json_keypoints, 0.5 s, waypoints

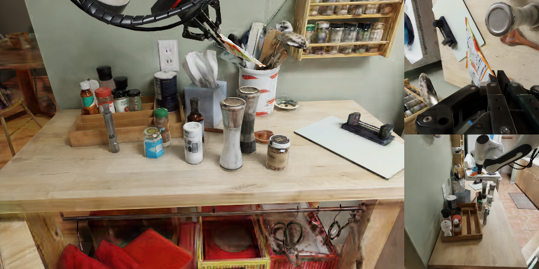R 698 -15 310, 52 -43 -74, -52 53 -67, 7. Camera 183 -575 460, 54 68 -50, 77 -63 -3
{"arm": {"points": [635.3, 36.3, 398.1, 705.1, -22.1, 318.7, 691.0, -7.8, 300.4]}}

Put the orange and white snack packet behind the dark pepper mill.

{"arm": {"points": [664.0, 25.8, 376.9, 729.5, -28.6, 291.8, 718.3, -18.2, 278.8]}}
